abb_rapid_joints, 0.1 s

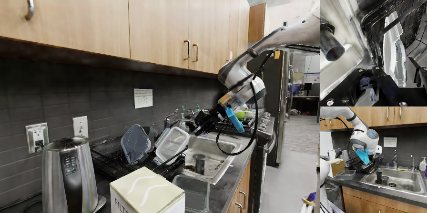R joints 7 -27 -27 -156 58 144 -50, 461 -51 193, 57 50 -65, 6 77 64, 42. Camera 51 539 401, 73 -67 -12, -68 -74 -2
MoveAbsJ [7.0,-27.4,-27.1,-156.3,57.6,143.8,-49.5], vmax, fine, tool0;
g_MoveTo 41.9;

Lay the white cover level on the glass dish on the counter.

MoveAbsJ [8.0,-26.5,-27.1,-156.1,59.3,144.1,-50.7], vmax, fine, tool0;
g_MoveTo 41.7;
